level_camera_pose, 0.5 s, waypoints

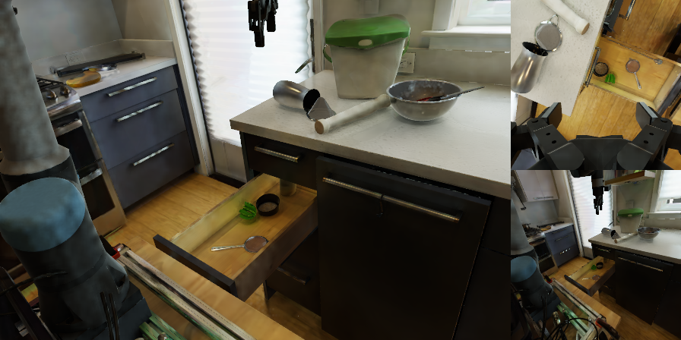R 8 146 873, -3 98 20, -34 18 -92, 85. Camera 438, -6 50 86, 99 12 0
R502537468497598520466518408085

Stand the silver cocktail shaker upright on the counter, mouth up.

R527566510492593535430519432085
